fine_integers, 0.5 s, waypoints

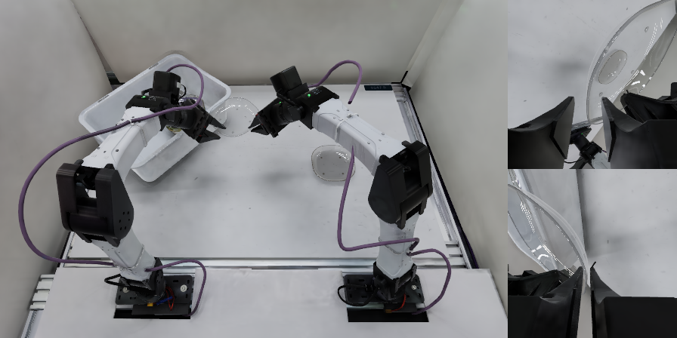R 408 34 199, 45 46 -76, -54 -53 -65, 3. L 401 138 195, 44 -49 -75, 51 -55 66, 30. Camera -124 22 856, 51 2 -86, 0 -100 -2
40785,3378,19920,-22775,9493,-3396,304,40085,13831,19490,22777,8941,3201,3021

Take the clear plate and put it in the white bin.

40801,3389,19938,-22770,9490,-3400,3832,40076,13824,19677,22746,8895,3291,0
